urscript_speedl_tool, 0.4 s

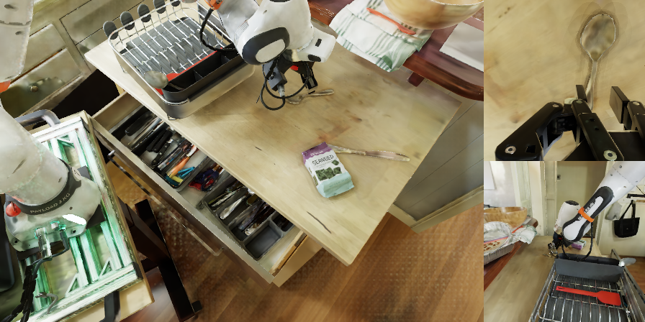R 204 718 622, 34 93 9, -27 1 96, 29. Camera 778, 1 89 46, 100 -1 0

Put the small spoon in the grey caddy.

speedl(in_tool([0.016, 0.001, 0.045, 0.00, 0.00, 0.00]), a=5)
rq_move(171)
